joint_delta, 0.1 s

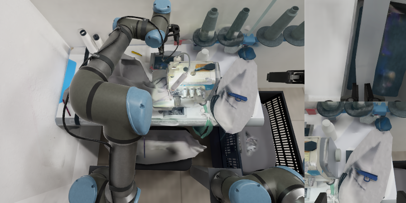R joints -73 -55 -111 -78 84 15, 374 -367 593, 47 0 -88, 0 -100 0, 88. L joints -103 -135 -64 -71 92 72, 723 10 255, 0 1 -100, -100 -8 0, 11. Camera 146 7 1041, 32 6 -95, 1 -100 -6

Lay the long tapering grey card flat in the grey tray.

L499487491521506505489
